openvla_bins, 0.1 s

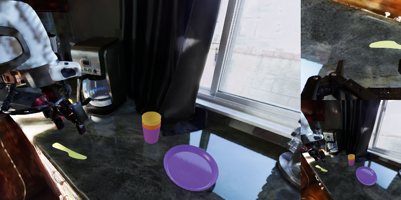R -243 96 497, 14 86 50, -92 -8 39, 88. Camera 480, 1 -88 -47

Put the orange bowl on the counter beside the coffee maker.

121 125 135 127 125 126 254
